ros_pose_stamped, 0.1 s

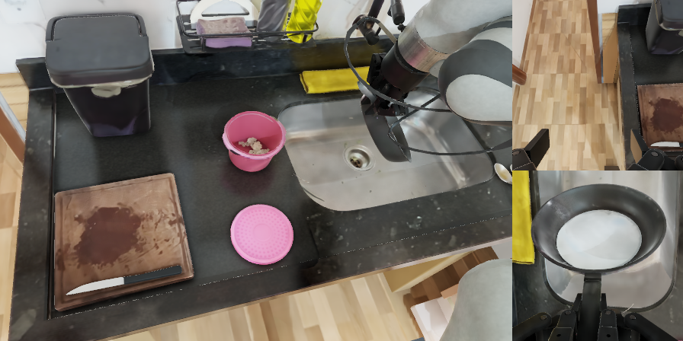R 492 -427 363, 23 -3 -97, -97 2 -23, 21. L 346 361 542, 45 1 -89, -2 -100 -2, 88. Camera 71 -3 864, 51 -25 -83, -26 -96 13
right_pose: {position: {x: 0.4918, y: -0.4274, z: 0.3628}, orientation: {x: -0.694, y: 0.710, z: -0.092, w: 0.074}}
right_gripper: {position: 0.0206}
left_pose: {position: {x: 0.3461, y: 0.3605, z: 0.5418}, orientation: {x: -0.972, y: 0.010, z: -0.234, w: 0.010}}
left_gripper: {position: 0.0880}

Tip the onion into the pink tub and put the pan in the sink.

right_pose: {position: {x: 0.5005, y: -0.4637, z: 0.3004}, orientation: {x: -0.704, y: 0.697, z: -0.139, w: -0.017}}
right_gripper: {position: 0.0000}
